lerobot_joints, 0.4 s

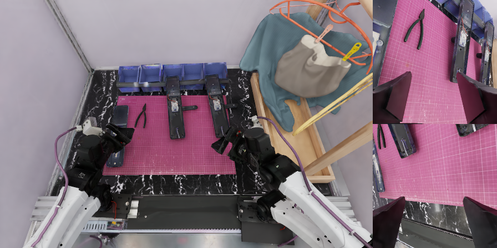R joints 32 45 30 -25 -1 51, 199 -139 143, 64 43 -63, -7 -79 -61, 86. L joints -10 23 12 -9 -4 -47, 245 249 139, 93 -10 -34, 17 -72 67, 70. Camera -119 -28 857, 51 4 -86, 6 -100 -1
{"right_j1.pos": 32.2, "right_j2.pos": 44.7, "right_j3.pos": 30.1, "right_j4.pos": -25.3, "right_j5.pos": -1.3, "right_j6.pos": 51.2, "right_grip.pos": 100, "left_j1.pos": -10.1, "left_j2.pos": 23.4, "left_j3.pos": 12.0, "left_j4.pos": -9.1, "left_j5.pos": -3.8, "left_j6.pos": -47.0, "left_grip.pos": 81}

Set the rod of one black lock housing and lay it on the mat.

{"right_j1.pos": 37.3, "right_j2.pos": 62.2, "right_j3.pos": 39.1, "right_j4.pos": -11.8, "right_j5.pos": 7.8, "right_j6.pos": 46.6, "right_grip.pos": 100, "left_j1.pos": -10.7, "left_j2.pos": 38.3, "left_j3.pos": 12.1, "left_j4.pos": 7.2, "left_j5.pos": -4.1, "left_j6.pos": -37.5, "left_grip.pos": 80}
